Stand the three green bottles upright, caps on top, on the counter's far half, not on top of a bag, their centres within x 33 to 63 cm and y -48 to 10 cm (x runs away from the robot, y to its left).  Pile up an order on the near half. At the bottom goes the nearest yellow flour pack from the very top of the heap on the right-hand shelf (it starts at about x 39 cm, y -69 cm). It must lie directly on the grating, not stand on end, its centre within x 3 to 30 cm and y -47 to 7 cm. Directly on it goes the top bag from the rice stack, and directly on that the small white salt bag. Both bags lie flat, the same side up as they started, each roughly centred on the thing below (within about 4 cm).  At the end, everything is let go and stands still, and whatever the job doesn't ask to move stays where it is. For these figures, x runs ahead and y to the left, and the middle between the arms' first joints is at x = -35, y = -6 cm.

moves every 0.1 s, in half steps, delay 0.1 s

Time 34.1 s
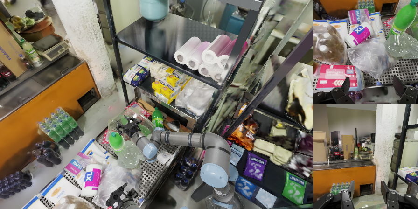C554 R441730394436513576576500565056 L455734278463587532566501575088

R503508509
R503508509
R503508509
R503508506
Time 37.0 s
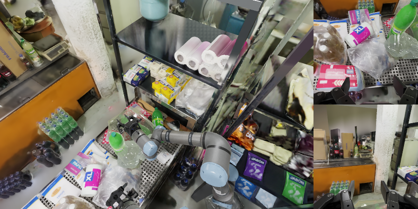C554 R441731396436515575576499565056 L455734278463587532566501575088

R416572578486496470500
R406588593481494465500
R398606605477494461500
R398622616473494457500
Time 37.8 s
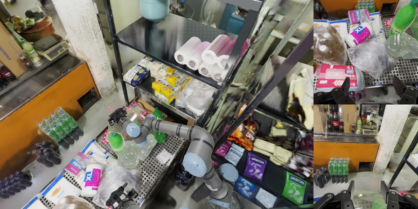C554 R419754420442547567571489569056 L455734278463587532566501575088

R456668626455494452500
R473670618454496453500
R489666609451496456500
R506662598451498459500
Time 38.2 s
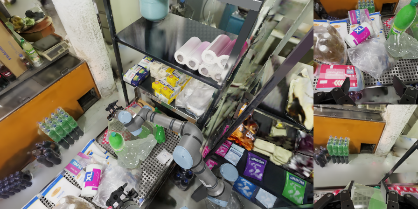C554 R413774435453569555567487573056 L455734278463587532566501575088

R519654586451498461500
R530642573453500464500
R537630561454500469500
R542614548457500471500
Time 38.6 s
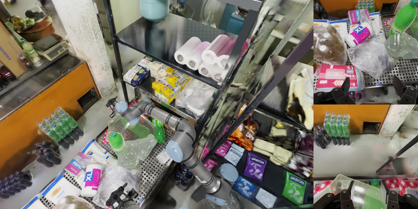C554 R414793447466585539564492576056 L455734278463587532566501575088

R544600538461502476500
R540582528467502479500
R535566520474502483500
R526548514481502488500
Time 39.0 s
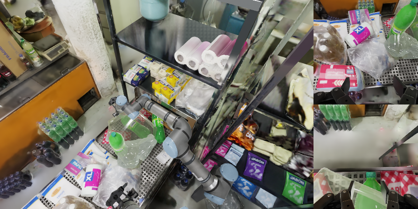C554 R418804451474593526564497577056 L455734278463587532566501575088

R518532508488500492500
R510518505492500497500
R506510503
R503506500
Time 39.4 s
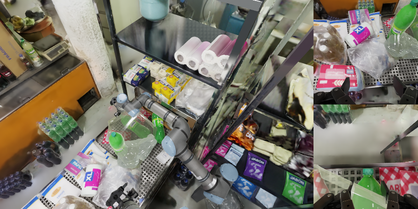C554 R421809453479596519564499577056 L455734278463587532566501575088

R501504501
R500504500
hold
hold
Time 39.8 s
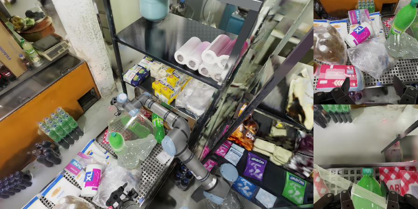C554 R422810453479596517564500577056 L455734278463587532566501575088

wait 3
R499508501
R497518503
R496528504501500499495
R494538505501498499495
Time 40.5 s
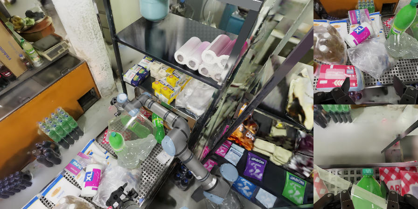C554 R421810453479596517564501577056 L455734278463587532566501575088

R494544505501498499495
R493544507
R493540507
R494538505
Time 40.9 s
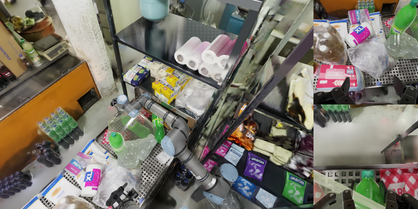C554 R421815454479596518564500577051 L455734278463587532566501575088

R494534505
R494530505
R494526505
R494524505
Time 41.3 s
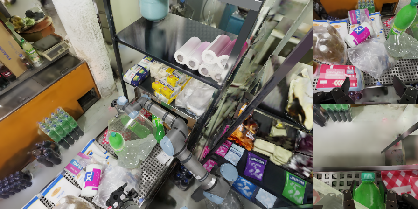C554 R420819455479596518564500577051 L455734278463587532566501575088

R496522504
R496520504
R497516503
R497516503
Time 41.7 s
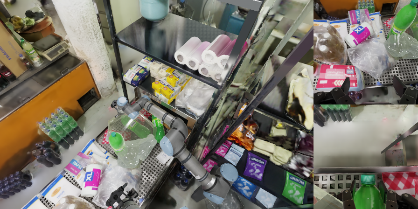C554 R419822455479596518564500577051 L455734278463587532566501575088

R497514503
R497512503
R497512503
R497510503
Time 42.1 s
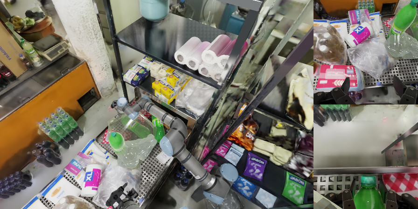C554 R419824456479596518564500577051 L455734278463587532566501575088

R497510503
R497510503
R497508500
R497508500
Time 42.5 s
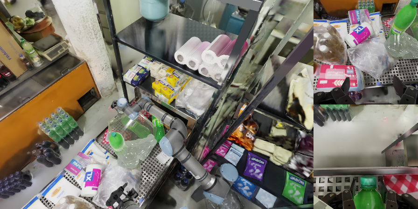C554 R419825456479596518564500577051 L455734278463587532566501575088

R497508500
R497508500
R497508500
R499508501
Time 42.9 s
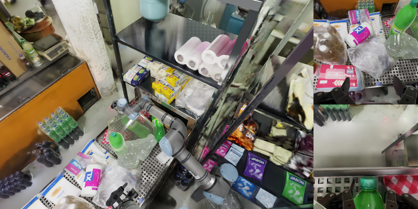C554 R419826456479596518564500577051 L455734278463587532566501575088

R499508501
R499508501
R499506501
R499504501
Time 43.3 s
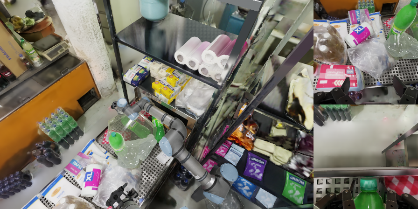C554 R419827456479596518564500577051 L455734278463587532566501575088

hold
R499500501500500500460
R499500501500500500460
R500500500500500500460
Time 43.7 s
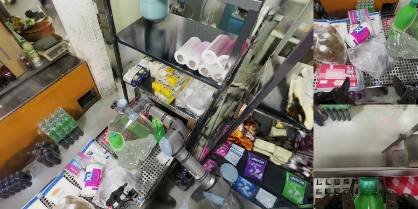C554 R418828456479596518564500577051 L455734278463587532566501575088

hold
R500500497500500500460
R500502497499500499467
R500502497499500499468
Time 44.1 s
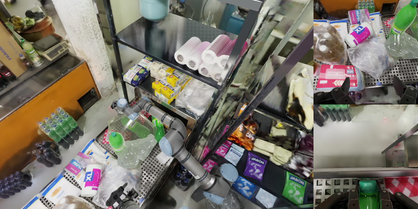C554 R418828457479596518564500577033 L455734278463587532566501575088

R500502497499500499468
hold
hold
hold
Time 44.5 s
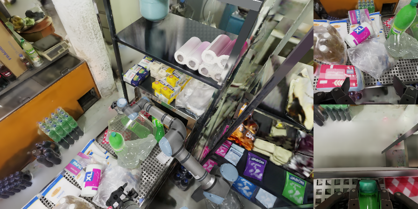C554 R418828457479596518564500577032 L455734278463587532566501575088

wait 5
R500498500501498501490
R499496501503498503490
R497476503508498509490
R496454504511500515490
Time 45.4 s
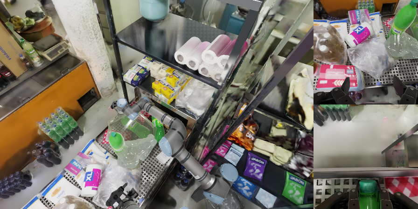C554 R418828457479596518564500577032 L455734278463587532566501575088

R496420504516500520490
R496384504522500526490
R499358501526500534490
R506344497527500535490
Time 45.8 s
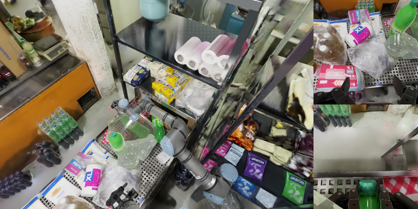C554 R418822456473593523563500577032 L455734278463587532566501575088

R516338491530500538490
R525338485530500538490
R535336476531500537490
R544336471533500538490
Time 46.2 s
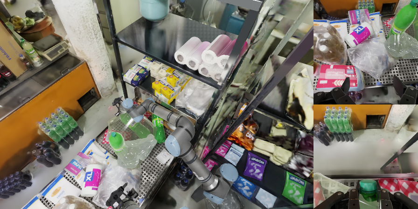C554 R419805455460585533563500577032 L455734278463587532566501575088

R554340461533500538490
R560342456531500539490
R570348449531500539490
R577354442531500539490
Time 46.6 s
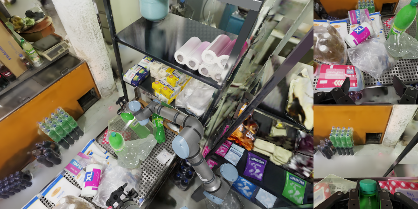C554 R423789452449575542563500577032 L455734278463587532566501575088

R586362434530500538490
R592370428530500538490
R582394438527500532490
R568418447522500526490
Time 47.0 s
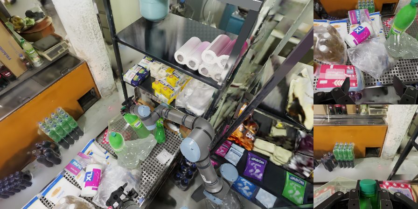C554 R434772443438560551563500578032 L455734278463587532566501575088

R555436460518500522490
R547448465513502517490
R541454470514502515490
R539456472512500513490
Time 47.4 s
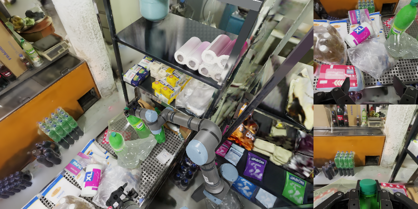C554 R441765438433550555563500577032 L455734278463587532566501575088

R533462477511500512490
R533464477511500512490
R535466476511500512490
R536466474512500513490
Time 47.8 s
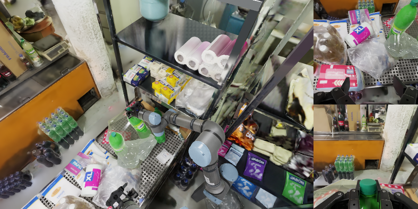C554 R444762434431545557563500577032 L455734278463587532566501575088

R538466473511500515490
R539466472511500515490
R539466472511500515490
R531472477510500510490
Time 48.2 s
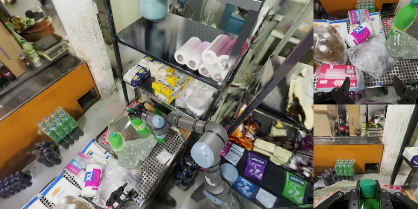C554 R448760431429539558563500577032 L455734278463587532566501575088

R531474477510500510490
R532474476510500510490
R536474474511500512490
R538474473509500513490
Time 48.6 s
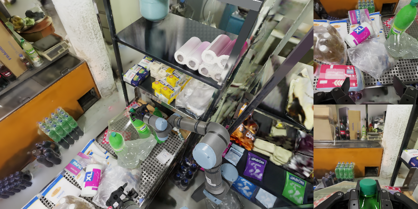C554 R452758428427534559563500577032 L455734278463587532566501575088

R539476472511500515490
R538478473509500513490
R539478472511500512490
R541478470511500512490
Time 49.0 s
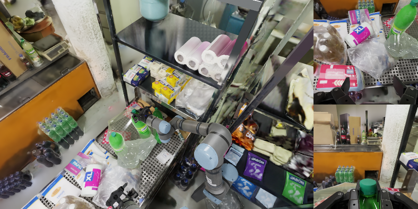C554 R456756425426529561563500577032 L455734278463587532566501575088

R541480470511500512490
R542480469511500512490
R534482474510500510490
R534480474510500510490
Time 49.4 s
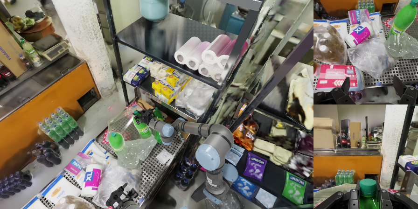C554 R460755422425524561563500578032 L455734278463587532566501575088

R534478474508500512490
R531478477508500512490
R513470491507502510490
R496462501507502507490
